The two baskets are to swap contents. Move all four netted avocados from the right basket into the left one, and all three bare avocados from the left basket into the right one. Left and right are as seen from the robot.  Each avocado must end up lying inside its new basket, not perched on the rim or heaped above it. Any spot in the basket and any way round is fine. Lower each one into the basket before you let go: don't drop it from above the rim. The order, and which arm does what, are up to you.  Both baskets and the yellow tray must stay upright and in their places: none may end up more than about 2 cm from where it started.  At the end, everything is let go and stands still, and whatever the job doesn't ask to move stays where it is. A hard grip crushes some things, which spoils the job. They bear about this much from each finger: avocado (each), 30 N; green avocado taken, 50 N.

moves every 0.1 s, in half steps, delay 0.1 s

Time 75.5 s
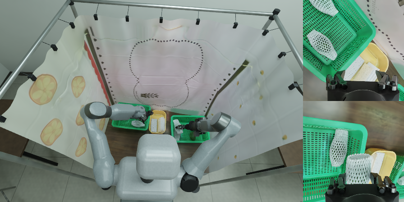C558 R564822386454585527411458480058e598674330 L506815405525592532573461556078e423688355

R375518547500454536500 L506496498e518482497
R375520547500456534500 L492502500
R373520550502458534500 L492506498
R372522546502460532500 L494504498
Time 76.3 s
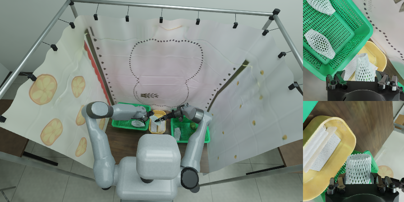C558 R515825403416554491460429442058e583709356 L507814404525591532574460555078e425686355

R457444491
R477444485
R483454489
R492476492
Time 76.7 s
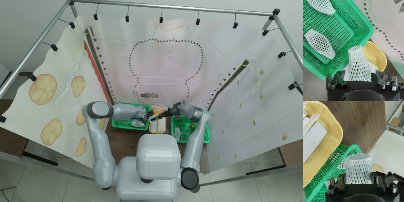C558 R507817401416552488464428441058e580705357 L507814404525591532574460554078e426685355

R498490498e508498496
Re508504498
hold
hold
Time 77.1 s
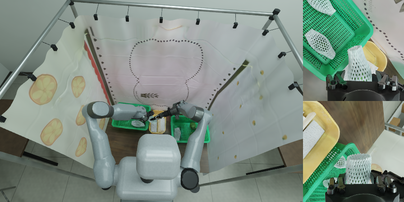C558 R506815401416553488464428440058e581703356 L507814404525591532574460555078e426685355

hold
L500500500500500500495
L500500500500500500495
L500500500500500500492
L500500500500500500492
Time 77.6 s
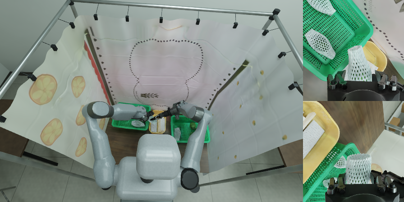C558 R506815401416552488464428441058e581703356 L507814404525591532574460555074e426685355

L500500500500500500492
L500500500500500500492
L500500500500500500492
L500500500500500500492
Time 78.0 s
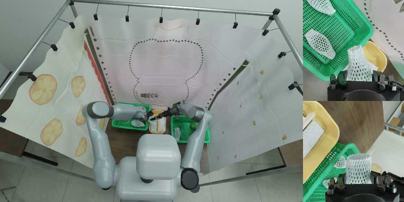C558 R506815401416552488464428441058e581703356 L507814404525591532574460555063e426685355

L500500500500500500492
L500500502500500500492
L502500502500500498492
L502498502500500498492
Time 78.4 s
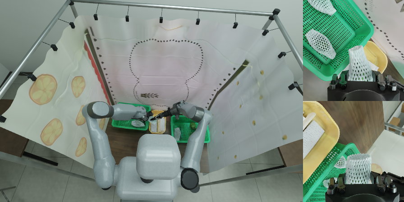C558 R507815401416552488464428441058e581703356 L507814404525591532574461555056e426685355

L502498502502500500495
L502498502502500500506
L502500502
hold
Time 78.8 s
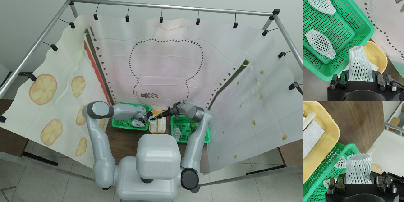C558 R507815401416552488464428441058e581703356 L507814404525591532574460555056e426685355

hold
R498500500500498502525 L500498502
R498500500500498502525
R510496501500500500517 L488502509
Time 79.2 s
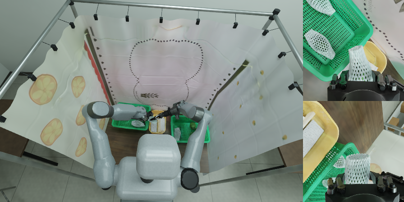C558 R506814401415551488465428441071e581703356 L507814404525591533574460554056e426685355

R526490504 L477506517
R556476505 L442514543490486501500
R580468505500504496500 L419520561482474499500
R606484490499518490500 L404524578472454498500
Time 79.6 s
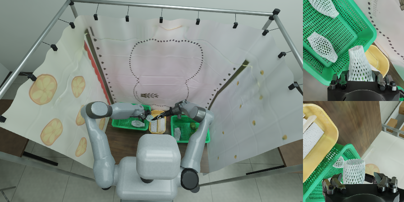C558 R512811400415552487465428441081e584700353 L501816409524592529571462560056e424687355

R616500467497530484500 L404530576460438498500
R621518443493542480500 L420544571460436498500
R616522437493550476500 L438554564464440496500
R616526429490554475500e538420424 L458580543468448498500
